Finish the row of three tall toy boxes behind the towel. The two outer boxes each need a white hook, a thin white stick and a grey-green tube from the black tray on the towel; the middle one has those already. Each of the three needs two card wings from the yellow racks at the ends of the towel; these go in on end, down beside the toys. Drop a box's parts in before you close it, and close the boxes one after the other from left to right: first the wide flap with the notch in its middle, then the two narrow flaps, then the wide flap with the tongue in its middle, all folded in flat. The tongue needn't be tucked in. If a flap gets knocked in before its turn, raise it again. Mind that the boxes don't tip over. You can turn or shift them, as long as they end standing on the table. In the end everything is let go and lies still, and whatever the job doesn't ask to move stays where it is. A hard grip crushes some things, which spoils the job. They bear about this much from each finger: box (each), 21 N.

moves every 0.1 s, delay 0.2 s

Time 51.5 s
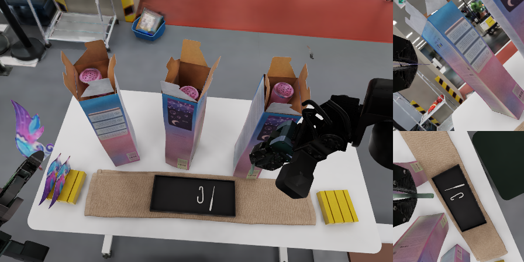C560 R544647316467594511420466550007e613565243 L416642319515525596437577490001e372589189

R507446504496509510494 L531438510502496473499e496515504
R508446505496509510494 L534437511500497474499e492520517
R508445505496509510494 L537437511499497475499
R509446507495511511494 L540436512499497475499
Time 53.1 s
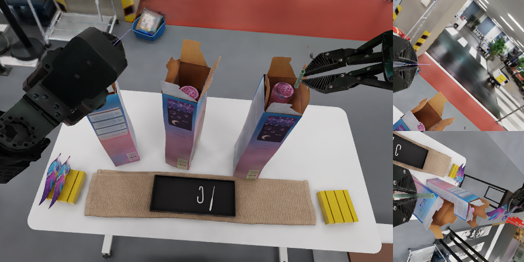C560 R553593335418553522502465594007e618569237 L478575341522531593576554464001e393579261

R502509518493509511494 L550505520496495477499
R502507515495508509494 L538507516497496482499
R502506511495507507494 L528507511497497487499
R501503505497503504494 L514505505498499494499
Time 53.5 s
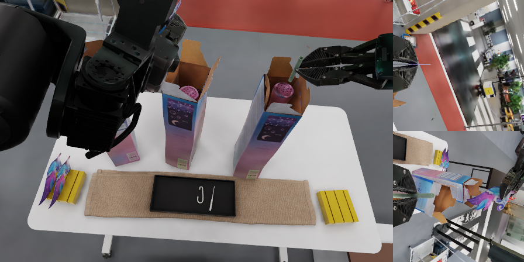C560 R554595343414541530521475595007e619572238 L497574349523529593592523470001e406578271

R501502501 L506503501
hold
hold
hold
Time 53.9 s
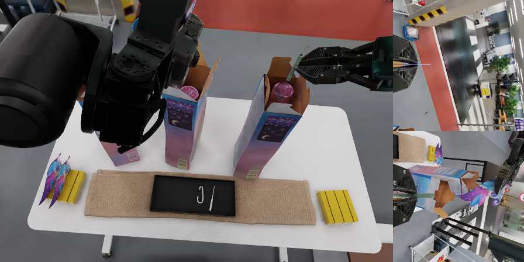C560 R554596344413539531524478595007e619573239 L500574351524529593594518471001e409580274

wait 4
R500506501 L501511504498499502499
R500511502499500502494 L501521508495498504499
R500516503498500502494 L502539514490497508499
R500518504497500502494 L502549519487496510499
R500519505498500503494 L499550518488496508499
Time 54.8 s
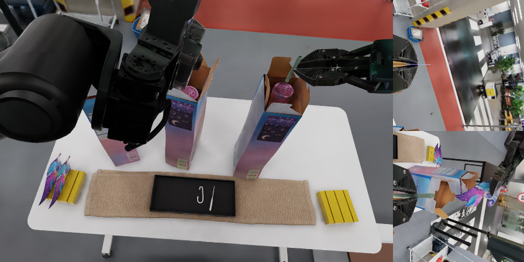C560 R554599345412537530524479595007e619574239 L501582353520537591593521471001e412580275

R500520504498499503494 L496545516491497505499e509501504
R500520504497499503494 L494543513493498503499e503504503
R500517503497500503494 L492539511494497503499
R499516503 L493533509495498502499
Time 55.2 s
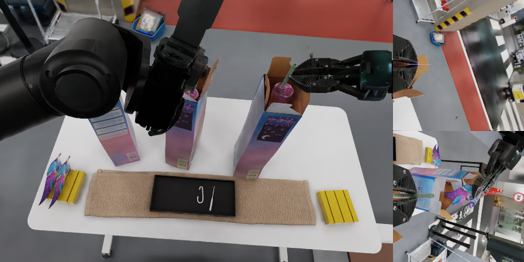C560 R555606346410534528524483596007e619577242 L501601360513550585592526470001e417581278

R499514503499499502494 L495530508495498501499
R499509502499499502518 L496517504497499500515
R499505501499500500518 L498507501499499500515
R498501500500500500515 L499501501500500500513
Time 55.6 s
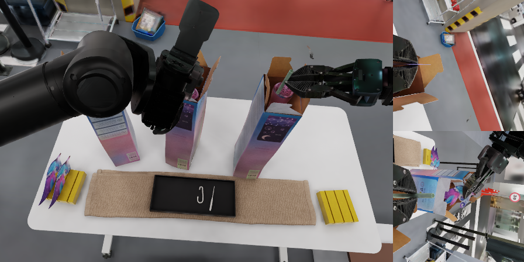C560 R555612347409532527524486596008e619579244 L499612362511556582592526471002e418584279

R498499500500500500506 L500501500500500500506
hold
hold
hold
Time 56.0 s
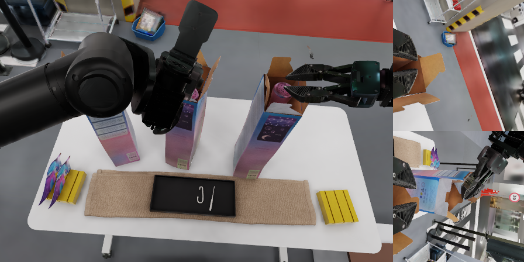C560 R554612347409532527524487596022e619580245 L499612362511555583592526471015e418584279

hold
hold
hold
hold
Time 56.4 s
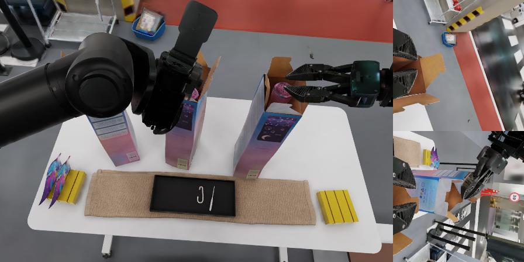C560 R554612347409532527524487596023e619579245 L499612363510555583592526471015e418584279

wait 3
R500491497 L500489497
R501482495 L500478494
R500482487504496495500 L490475483502507507500
R498487481507492491500 L479480473502513513500
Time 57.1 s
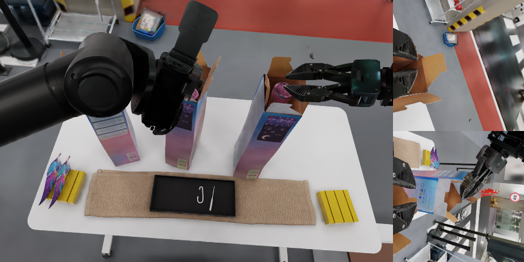C560 R554609346409532527524487596023e619578243 L499610361511556582592526471015e416582278

R496493476509489488506 L471493467503517518500
R497499475510487487506 L469501467504519520500
R496504474510486486507 L467511468504519520500
R496508475510486485505 L466514469505519520500
